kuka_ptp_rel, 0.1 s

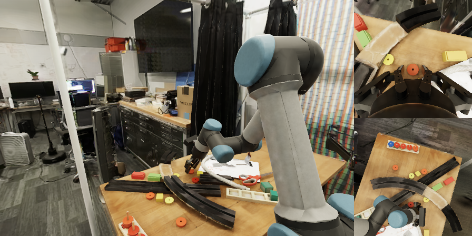R joints -205 -66 121 -168 -77 -28, 606 -69 26, 43 5 -90, 10 -99 0, 52. Camera 17 527 516, 73 -63 -25, -66 -75 -3

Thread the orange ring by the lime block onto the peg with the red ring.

PTP_REL {A1 0.00, A2 -0.02, A3 -0.04, A4 0.08, A5 0.00, A6 0.00}
GRIP(52.0)
